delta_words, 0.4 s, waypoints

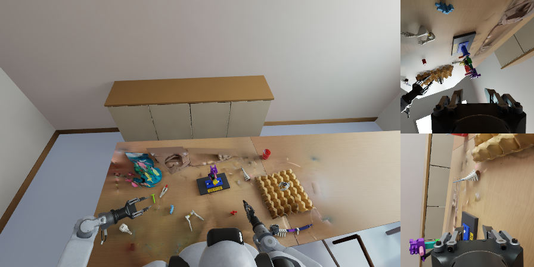R 250 1184 449, -23 42 88, 21 90 -37, 37. L -289 996 392, 78 33 53, -42 -34 84, 43. Camera 1290, -2 75 66, 100 2 0

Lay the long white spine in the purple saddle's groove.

R right 122 down 12 near 86 tipnear 19 cw 12 tipright 4 open 1 L right 0 tipaway 0 open 1
